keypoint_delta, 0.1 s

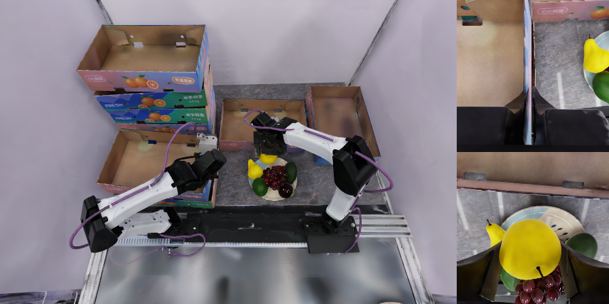R 130 858 467, 0 93 36, 100 0 1, 74. L -104 783 378, 8 68 73, 99 0 -11, 3. Camera 955, -4 87 49, 100 5 0

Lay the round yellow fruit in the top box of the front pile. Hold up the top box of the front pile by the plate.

R502453494539498504459498502 L500495501494499501503499500
